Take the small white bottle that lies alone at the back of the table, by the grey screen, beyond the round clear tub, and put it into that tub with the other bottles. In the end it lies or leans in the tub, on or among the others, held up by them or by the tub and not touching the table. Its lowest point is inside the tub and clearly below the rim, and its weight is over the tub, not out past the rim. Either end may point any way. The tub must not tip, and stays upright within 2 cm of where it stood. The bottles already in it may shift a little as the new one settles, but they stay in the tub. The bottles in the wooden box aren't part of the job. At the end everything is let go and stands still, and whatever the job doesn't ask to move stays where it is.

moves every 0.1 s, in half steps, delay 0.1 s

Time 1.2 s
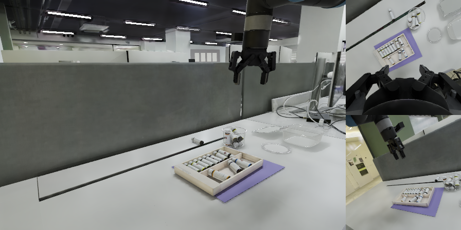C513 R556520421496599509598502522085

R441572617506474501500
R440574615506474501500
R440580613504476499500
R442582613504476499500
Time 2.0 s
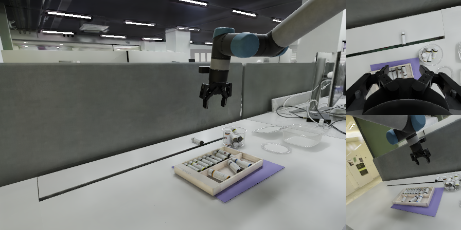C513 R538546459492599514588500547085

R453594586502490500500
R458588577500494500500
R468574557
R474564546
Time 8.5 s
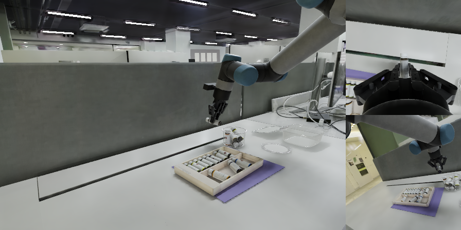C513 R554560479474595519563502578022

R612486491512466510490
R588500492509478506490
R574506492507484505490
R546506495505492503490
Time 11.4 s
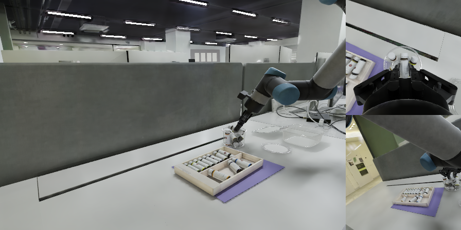C513 R572572477458587525550499587022

R499512496
R499512496
R499508496
R500506498
hold
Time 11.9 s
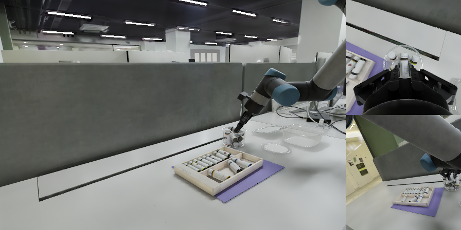C513 R572574476458587525550500587022

hold
hold
hold
R500498500500500502514
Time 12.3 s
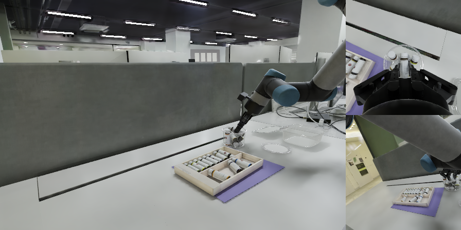C513 R572574476458587525550500587022

R500498500500500502512
R504492497500500502512
R507486497500500500507
R515466491
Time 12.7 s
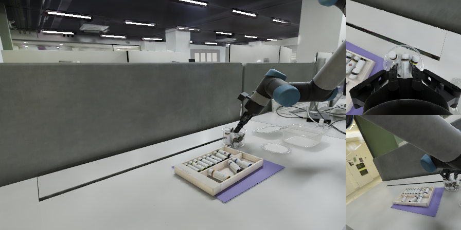C513 R573573475457587525550500587034

R521450490
R526424485502500500516
R527410483502500500516
R523408481502500500540
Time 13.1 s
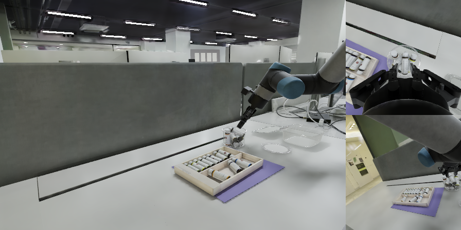C513 R576563473457587525550500587047

R517416485500500500530
R510440490500500500534
R507456495500500502523
R504476501502500502511
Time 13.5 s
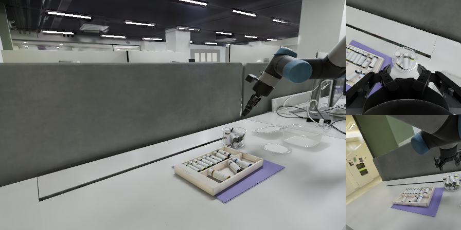C513 R578552471457587524550500587084

R504484501
R502492502
R502492502
R500492502
R500492502
R500494500
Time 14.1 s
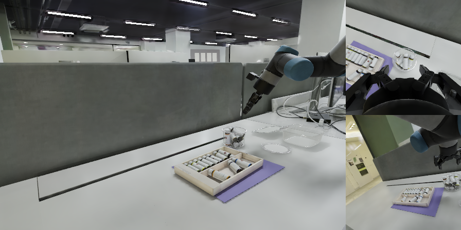C513 R579551471457587525550500587085

R500496500
hold
hold
hold
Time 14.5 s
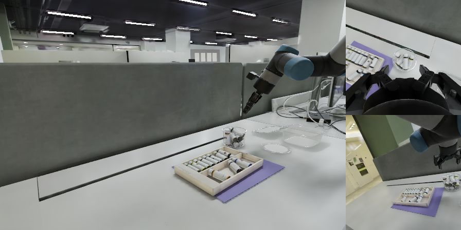C513 R579550471457587525550500587085

hold
hold
hold
hold
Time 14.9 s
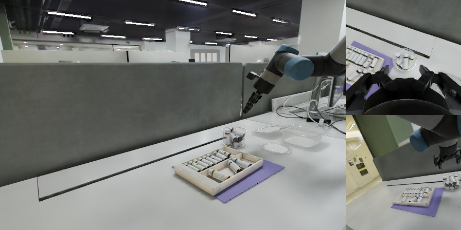C513 R579550471457587525550500587085

hold
hold
hold
hold
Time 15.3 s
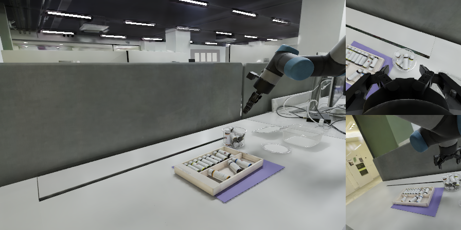C513 R579550471457587525550500587085

hold
hold
hold
hold
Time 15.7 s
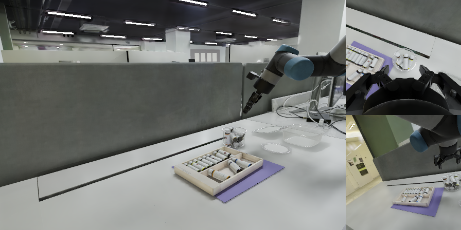C513 R579550471457587525550500587085

done
